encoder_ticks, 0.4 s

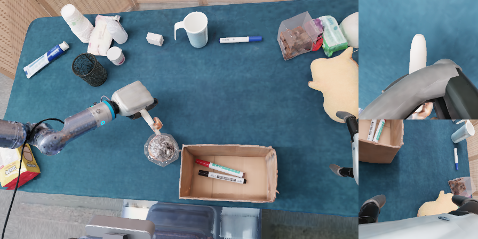R joints 0 -58 2 -100 -90 88 -2, 309 -406 224, 41 48 -77, 88 1 48, 103, tips -19 69 137, -29 163 141, -34 76 91, -46 75 79, -60 76 58. L joints -69 -80 2 -93 50 39 39, 404 102 64, -16 -3 -99, 66 -74 -9, 14, tips 0 98 109, 20 122 137, 25 79 87, 42 76 78, 55 79 64. Camera 161 -191 859, 27 21 -94, 11 -98 -18
2043,1391,2066,914,1026,3052,2029,103,-19,69,137,-29,163,141,-34,76,91,-46,75,79,-60,76,58,1262,1137,2075,995,2618,2488,2490,14,0,98,109,20,122,137,25,79,87,42,76,78,55,79,64

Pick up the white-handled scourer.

2043,1391,2066,914,1026,3052,2029,103,-19,69,137,-29,163,141,-34,76,91,-46,75,79,-60,76,58,1276,1152,2076,1095,3078,2406,2181,0,0,98,109,20,122,138,25,79,87,42,76,78,55,79,64
